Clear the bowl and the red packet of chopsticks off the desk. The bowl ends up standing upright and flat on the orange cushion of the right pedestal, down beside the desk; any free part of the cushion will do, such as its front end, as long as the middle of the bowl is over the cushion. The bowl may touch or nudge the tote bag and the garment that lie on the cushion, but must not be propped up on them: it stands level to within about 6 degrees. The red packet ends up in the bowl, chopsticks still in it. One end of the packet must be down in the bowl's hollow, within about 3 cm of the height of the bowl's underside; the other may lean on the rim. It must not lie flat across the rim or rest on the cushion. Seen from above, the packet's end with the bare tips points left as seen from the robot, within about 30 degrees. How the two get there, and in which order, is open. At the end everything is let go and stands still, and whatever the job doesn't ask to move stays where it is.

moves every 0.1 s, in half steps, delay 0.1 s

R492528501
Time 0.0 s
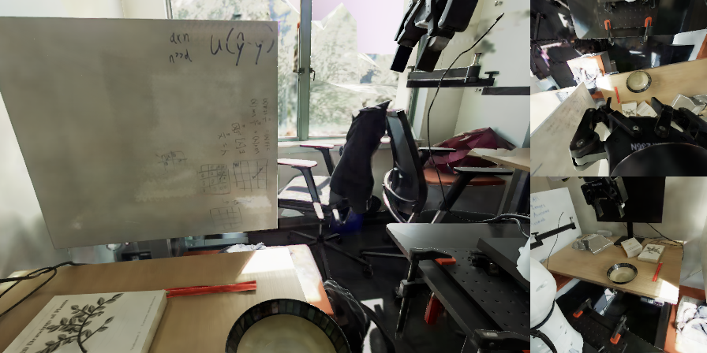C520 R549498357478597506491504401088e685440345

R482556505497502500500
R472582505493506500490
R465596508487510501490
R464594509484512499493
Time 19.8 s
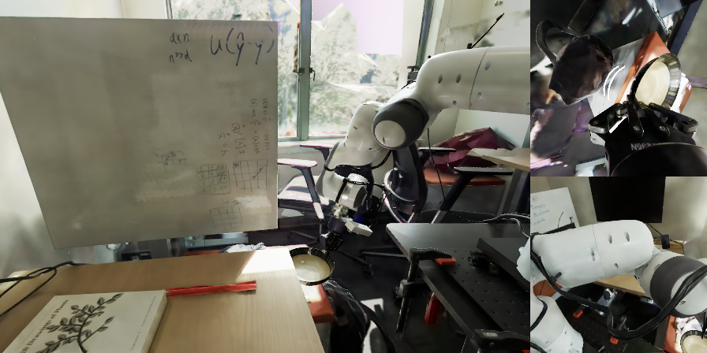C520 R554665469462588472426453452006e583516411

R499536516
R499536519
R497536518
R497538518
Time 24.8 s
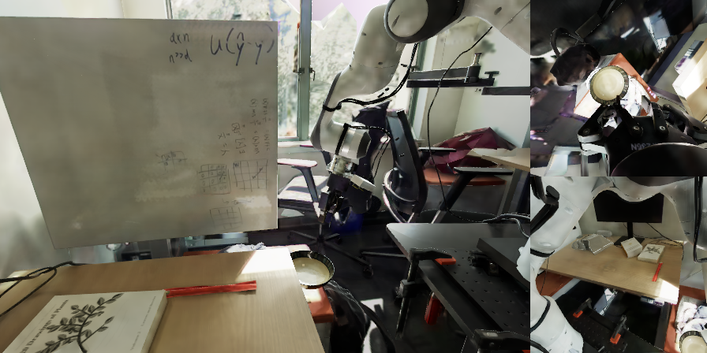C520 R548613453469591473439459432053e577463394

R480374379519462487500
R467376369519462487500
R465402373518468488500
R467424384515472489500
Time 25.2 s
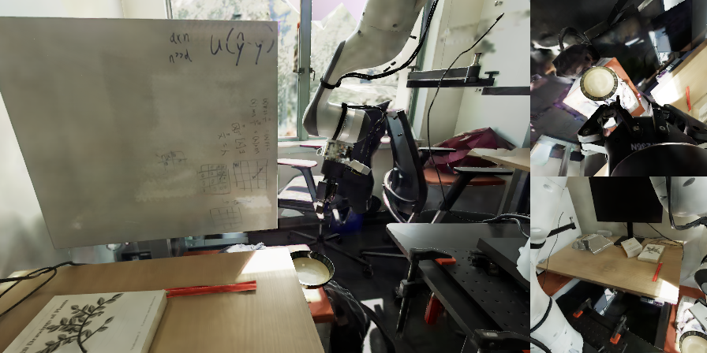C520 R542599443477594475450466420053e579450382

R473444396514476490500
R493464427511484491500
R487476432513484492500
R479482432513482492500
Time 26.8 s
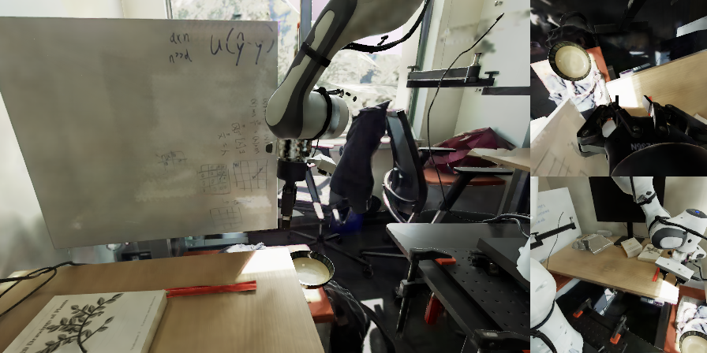C520 R510587403493599486484485403058e577441357

R426510456516478494500
R440508463515484496500
R437510461513484495500
R434512461513482495500
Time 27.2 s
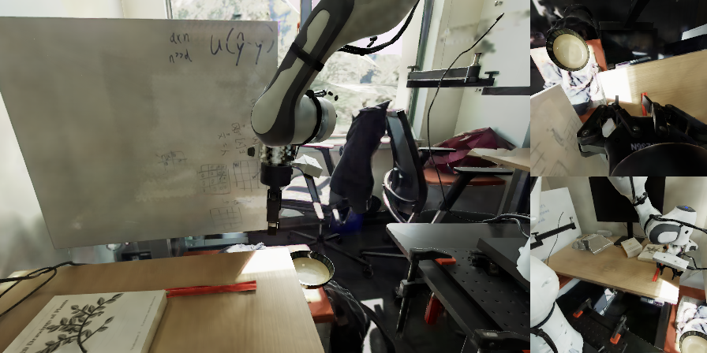C520 R500588397496599490492490401058e574443353

R423510456515480493500
R440508463512484494500
R437512461510486492500
R435514460509488494500
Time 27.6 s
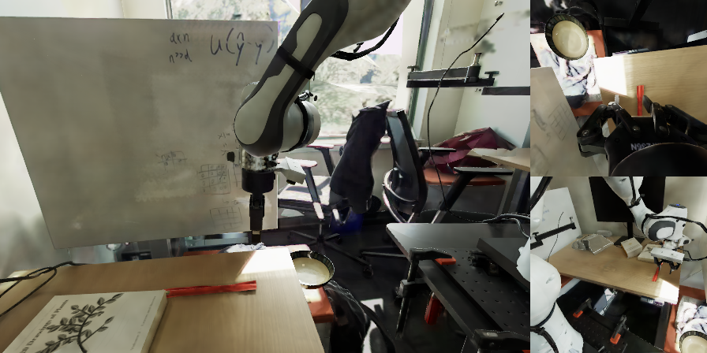C520 R490589391497600494500494400058e569447349

R425514457509486494500
R439512465509490494500
R436520462509492494500
R434526461508494496500
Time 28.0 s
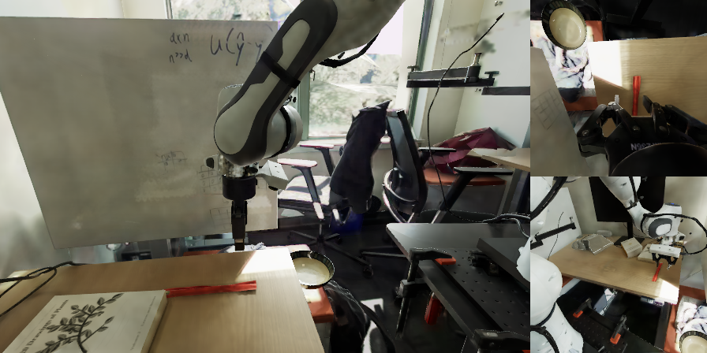C520 R481590386499600496505496400058e565453346

R431530459508494496500e467552491
R442528464508494496500
R453534472505496496500
R465536480
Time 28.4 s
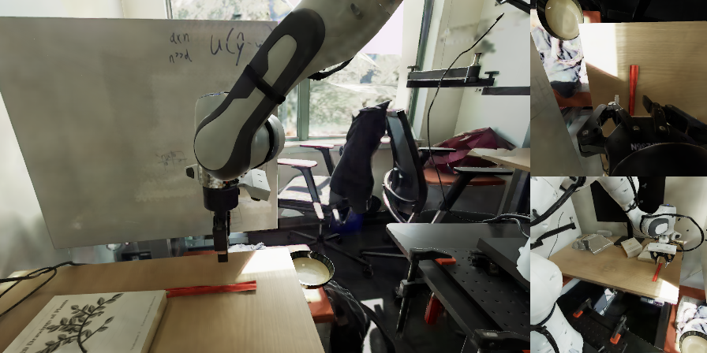C520 R472594381500600499508499400058e561459345

R473536486
R478532487
R480528486
R483522486
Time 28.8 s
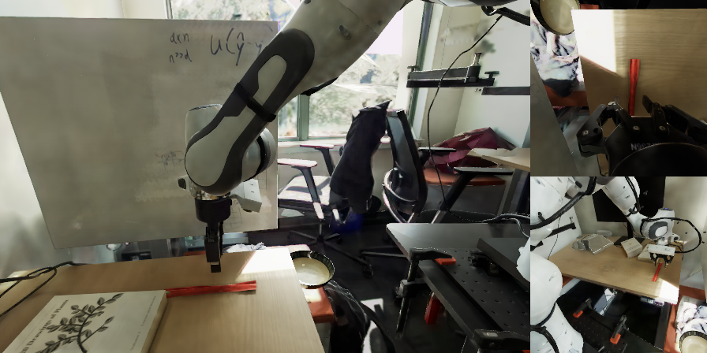C520 R469598379500600499508499400058e558464344

R485518487
R486516485
R486514485
R488512486
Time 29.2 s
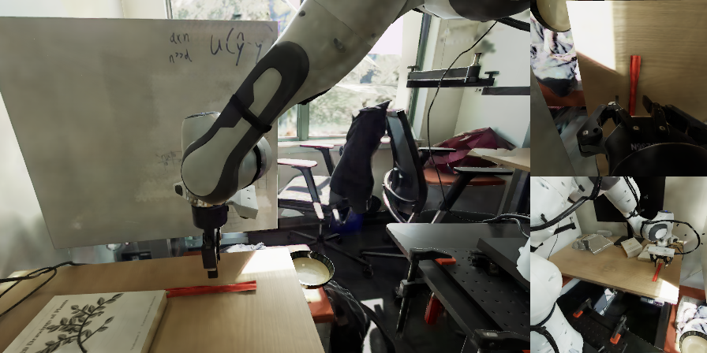C520 R467602379500600499508499400058e557467344

R490508486
R494504488
R495500489
R495498489
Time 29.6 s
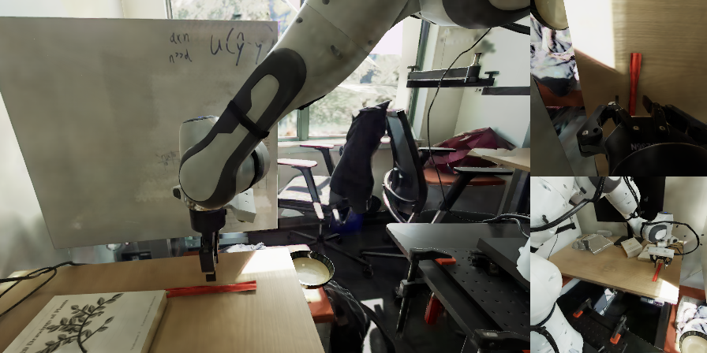C520 R466604378501600499509499400058e556469344

R498498489
R499498492
R501498496
hold
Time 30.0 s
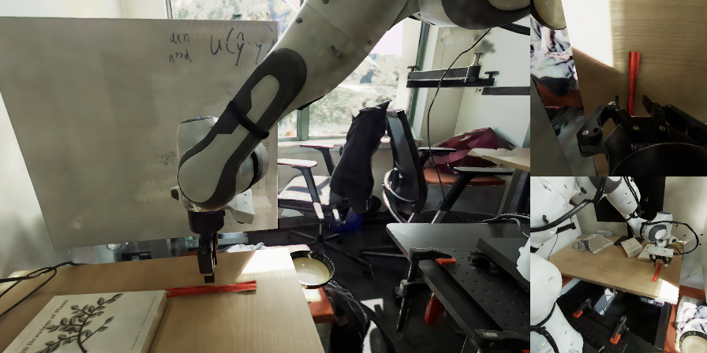C520 R465604377501600500508499400058e556470345

hold
hold
hold
hold
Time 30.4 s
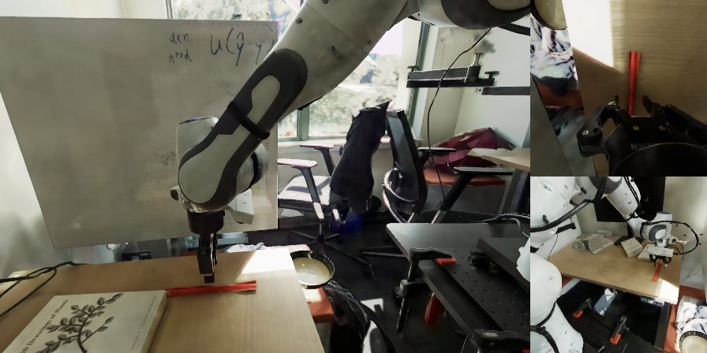C520 R465604377501600500509500400058e556470345

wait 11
R502506497
R503512495
R503514495
R504518498
R504524498
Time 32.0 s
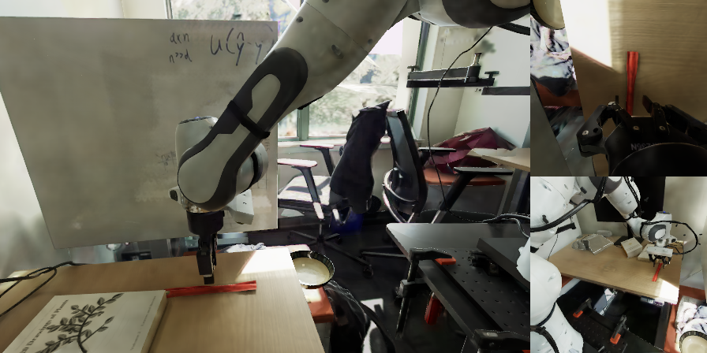C520 R465604376501600499509499400058e556469345

R503524500
R500526500
R499530502
R496528502
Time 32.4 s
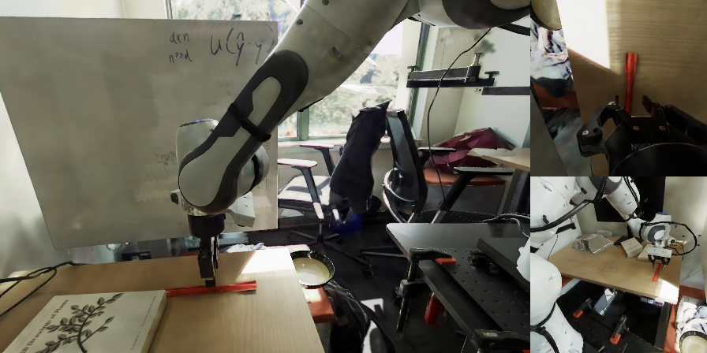C520 R466605375502600499509499400058e556470345

R495530504
R492532504
R489530505504502505500
R487530505504502505500
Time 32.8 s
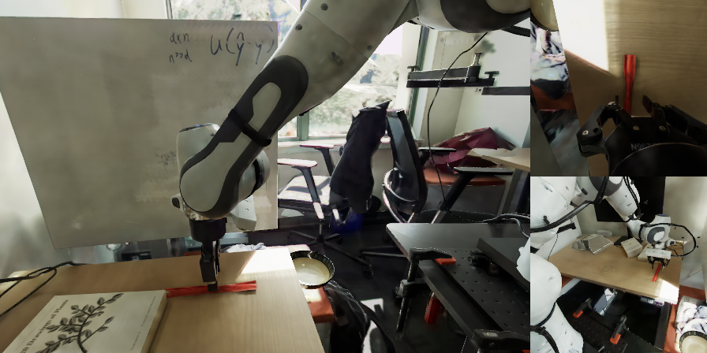C520 R467607374503600499509498400058e555471345

R487532505504502505500
R484530506504502505500
R483532507503502507500
R480534508503502507500
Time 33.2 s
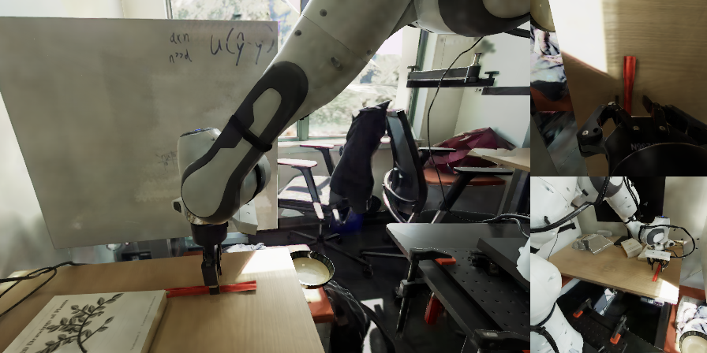C520 R468609374504600499509498400058e555472344

R480532508503502507500
R478530507503502507500
R477528508503502507500
R477528508503502507500
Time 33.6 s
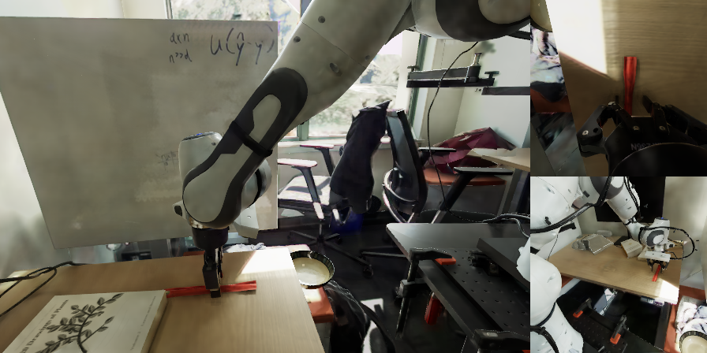C520 R469611374504600499509498400058e554473345

R477528508503502507500
R478530507503502507500
R478530507503502507500
R478530507503502507500
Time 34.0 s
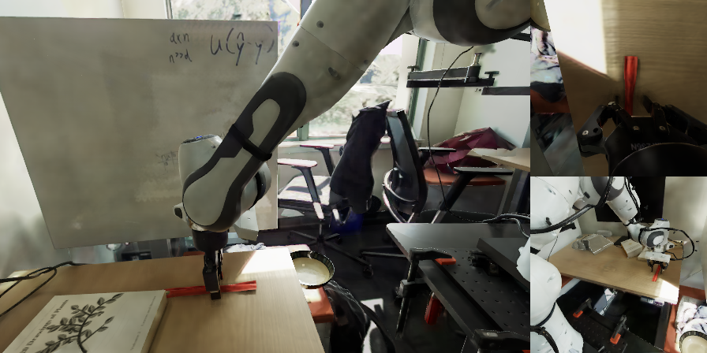C520 R469613374504600499509498400058e554474345

R477528508503502507500
R477528508501502508500
R477528508501502508500
R478530507501502508500
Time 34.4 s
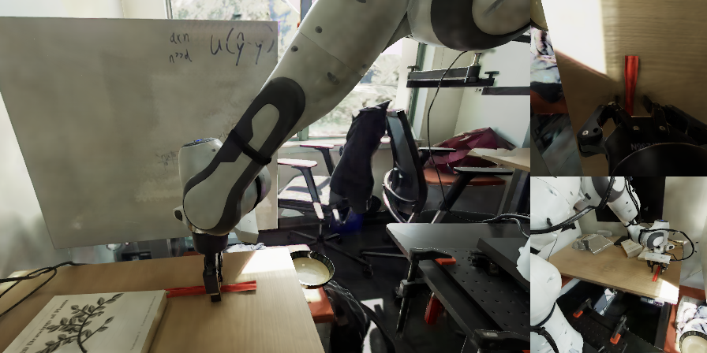C520 R468614374504600499509499400058e554475345

R478532507503502507500
R479534505503502507500
R481536506503502507500
R500500500500500500500
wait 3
R500498500
R500494500
R500494500500500500460
R500496500500500500460
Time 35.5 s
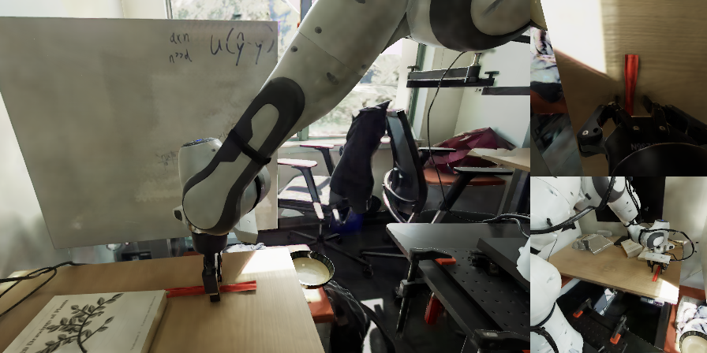C520 R468614374504600499509498400058e554475345

R499498502500500500460
R502500501500500500460
R502502501500500500465
R502502501500500500475
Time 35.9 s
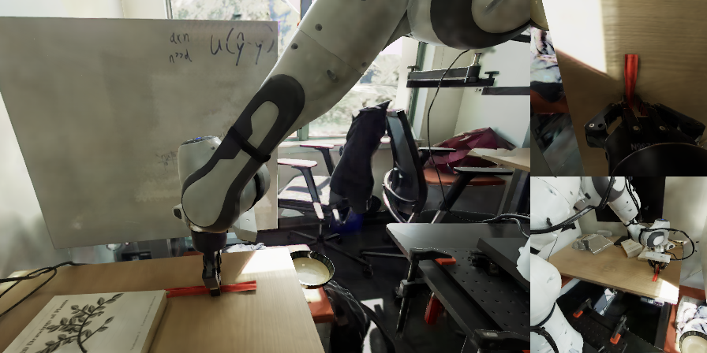C520 R468613374504600498509498400020e554475345

R500502500500500500485
R500502500502500501486
R500502500502500501486
hold
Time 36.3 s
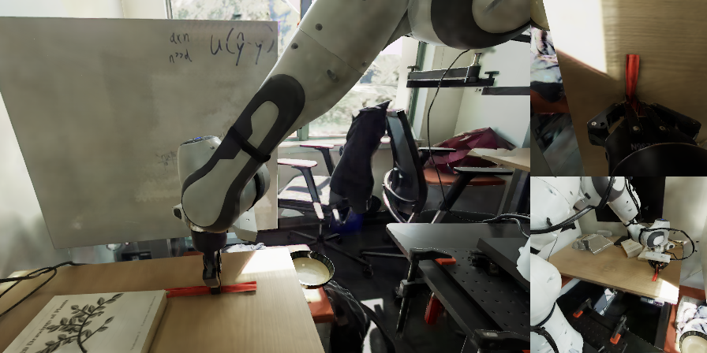C520 R468613374504600499509498400014e554475345

hold
R499504502
R499504502
R498484503
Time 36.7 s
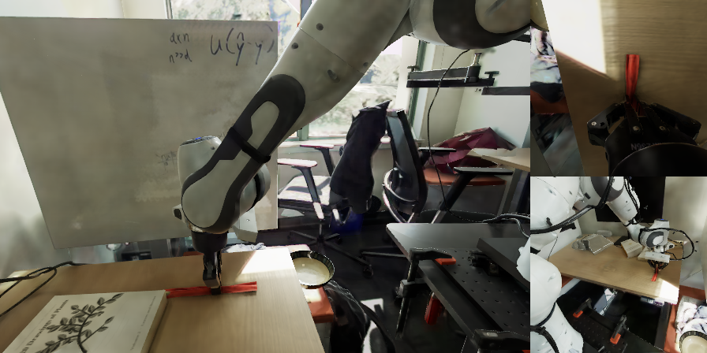C520 R468613374504600499508499400014e554475344

R498464503
R499428502
R500398497
R507410493
R513436492
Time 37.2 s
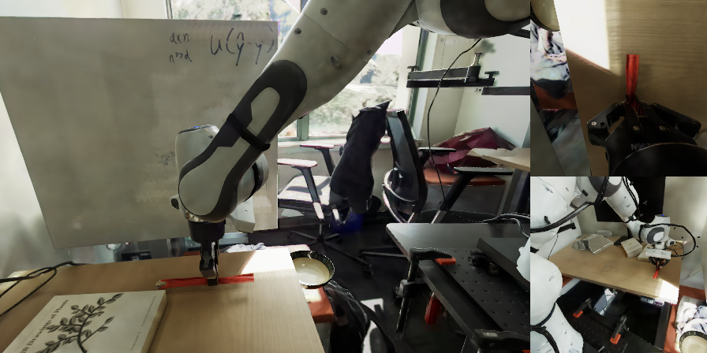C520 R466608375503600500508500400014e555472343

R517466493
R518488498
R516496499
R513494499
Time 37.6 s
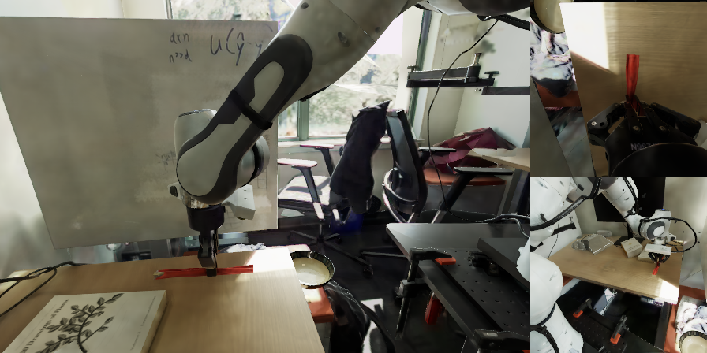C520 R467601374502600499508499400014e557467343

R508492499
R506490499
R503490500
R501494498
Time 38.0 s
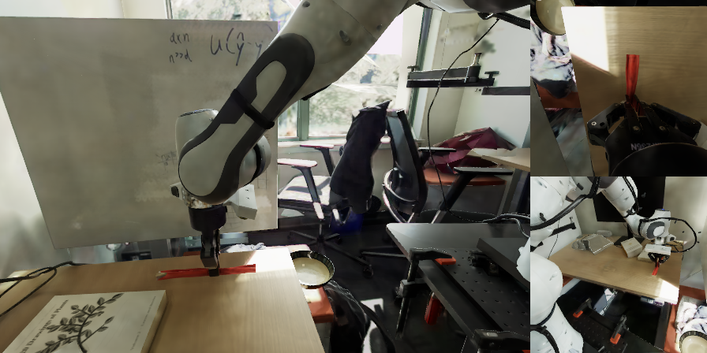C520 R468600374503600499508499400014e557466343

hold
hold
R498504499
hold
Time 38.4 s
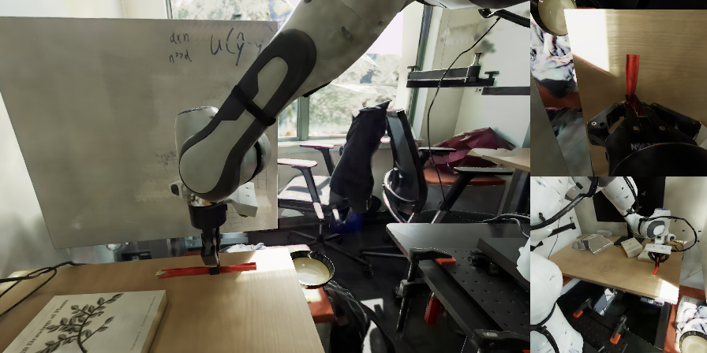C520 R468599374504600499509499400014e558465343

hold
R496502502
R496502502
R498502503
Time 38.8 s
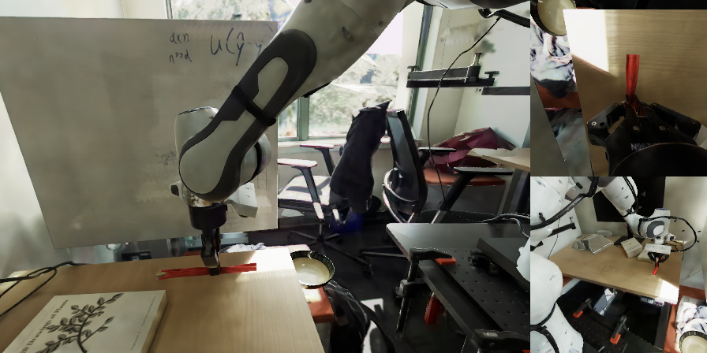C520 R468599374504600499509499400014e558465343

R496502502
R496502502
R496502502
R497502500
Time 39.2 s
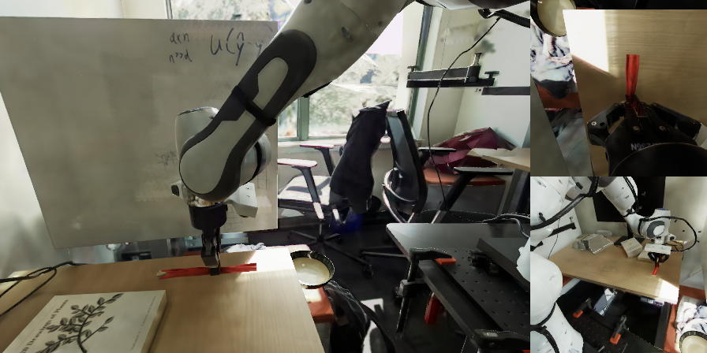C520 R468600374504600499509499400014e558465343

R496500499
R496500499
R496500502
R523500516
R548500529499496502490
R554500531
R572496536498490503490
R582490536497486505490
R594488537495482507490
